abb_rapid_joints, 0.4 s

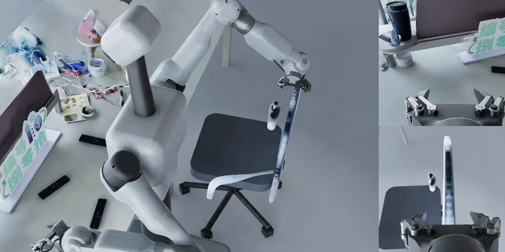R joints -29 -65 -137 93 142 11 -50, -431 -600 349, 1 -51 -86, -100 -3 1, 89. L joints 116 -68 -71 -136 -24 34 31, 300 327 229, 78 -23 -58, -28 -96 0, 89. Camera -525 1119 1811, 22 -67 -71, -95 -31 0
T_ROB_R: MoveAbsJ [-29.1,-64.6,-137.5,92.7,141.7,10.7,-50.3], vmax, fine, tool0;
T_ROB_R: g_MoveTo 89.4;
T_ROB_L: MoveAbsJ [116.0,-68.0,-71.0,-136.0,-23.9,33.6,30.9], vmax, fine, tool0;
T_ROB_L: g_MoveTo 89.4;

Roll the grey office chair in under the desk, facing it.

T_ROB_R: MoveAbsJ [-28.1,-65.4,-138.1,92.9,141.3,11.9,-50.2], vmax, fine, tool0;
